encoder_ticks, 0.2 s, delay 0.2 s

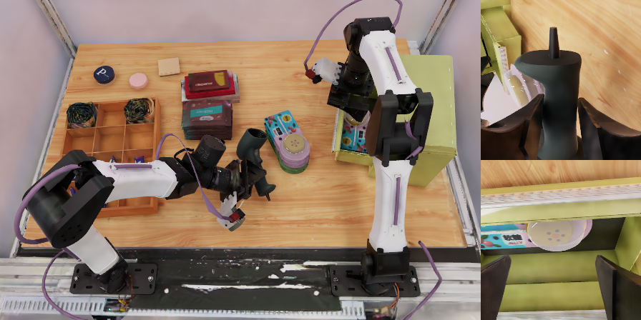R joints 4 134 128 -84 0 -70, 443 -312 99, 0 0 -100, 96 -29 0, 87. L joints -46 93 41 8 33 113, 237 -35 75, 2 -81 -58, -11 58 -81, 35. Camera -187 -27 936, 48 3 -88, 1 -100 -3
2089,3573,3507,1093,2050,1256,87,1526,3107,2517,2135,2426,3332,35

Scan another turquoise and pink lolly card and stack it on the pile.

2086,3575,3456,1149,2044,1249,88,1526,3107,2517,2135,2426,3332,0
